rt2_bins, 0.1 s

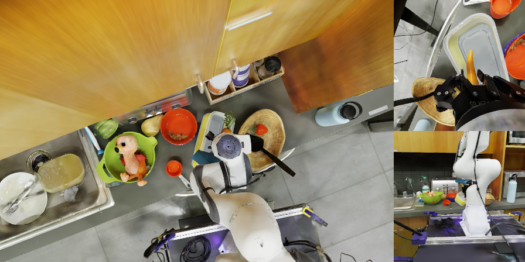R 391 4 60, 2 -1 -100, 81 59 1, 46. Camera 406 91 1446, 4 -1 -100, -22 -98 0

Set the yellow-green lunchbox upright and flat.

0 130 131 129 128 127 128 122
